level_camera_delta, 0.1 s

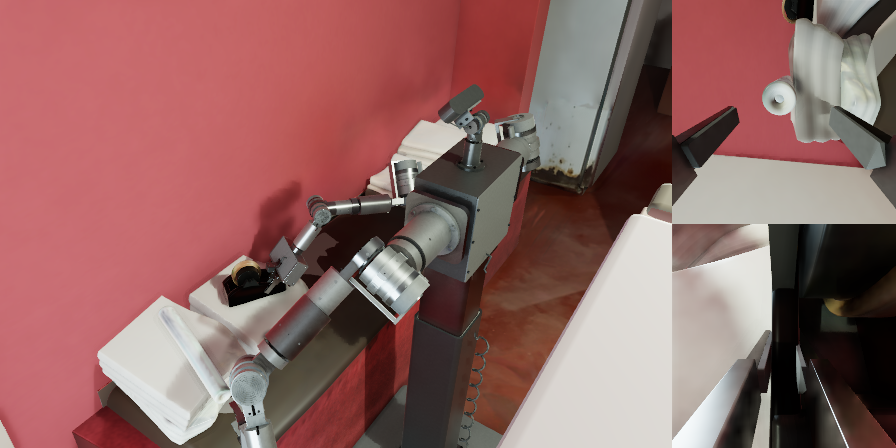R -220 1241 1452, -59 77 -24, -37 0 93, 14. L -247 1208 931, -56 -10 83, -5 100 8, 76. Camera 1400, 0 56 83, 100 0 0

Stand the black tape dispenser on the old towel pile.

R499499500500500500525 L500500500500500500499
